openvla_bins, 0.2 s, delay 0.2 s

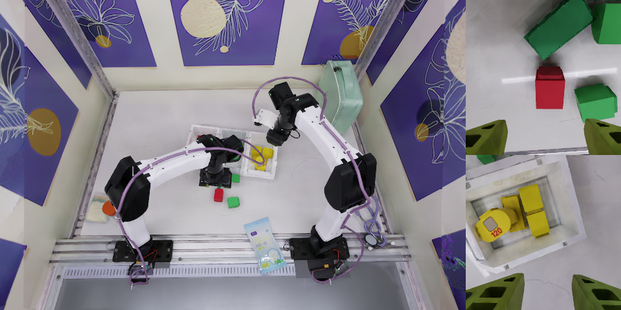R 155 -70 928, -10 25 96, 46 -85 27, 33. L -59 110 923, 0 51 86, 100 7 -4, 54. Camera 946, -1 -50 -86

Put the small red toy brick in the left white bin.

128 128 128 128 128 128 89 128 139 142 127 128 130 149
